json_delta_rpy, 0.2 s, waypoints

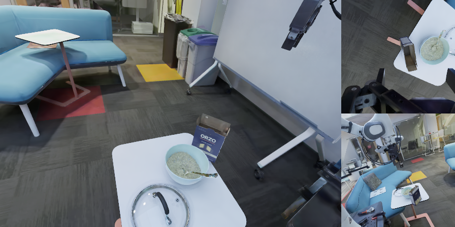R 447 135 449, 3 8 -100, -29 96 7, 86. Camera 226 661 546, 64 -51 -58, -55 -83 12

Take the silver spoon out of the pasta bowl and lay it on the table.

{"arm": {"position": {"x": 31.6, "y": 81.9, "z": -74.5}, "rotation": {"roll": -2.8, "pitch": 9.4, "yaw": 0.3}}}
